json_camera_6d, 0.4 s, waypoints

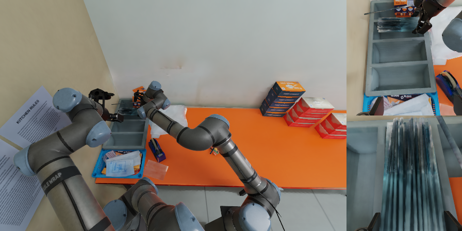R -272 -25 1155, -50 56 66, 3 -75 66, 83. L -307 26 729, 4 24 97, 100 2 -4, 88. Camera 975, 0 -66 -75
{"right": {"position": [-0.272, -0.025, 1.155], "rotation": [-0.863, -0.355, -0.360, 0.034, -0.750, 0.660], "gripper": 0.083}, "left": {"position": [-0.307, 0.026, 0.729], "rotation": [0.031, -0.970, 0.242, 0.999, 0.021, -0.043], "gripper": 0.088}}

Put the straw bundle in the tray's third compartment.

{"right": {"position": [-0.288, -0.015, 1.174], "rotation": [-0.863, -0.338, -0.375, 0.008, -0.752, 0.660], "gripper": 0.043}, "left": {"position": [-0.307, 0.026, 0.729], "rotation": [0.031, -0.970, 0.242, 0.999, 0.021, -0.043], "gripper": 0.088}}
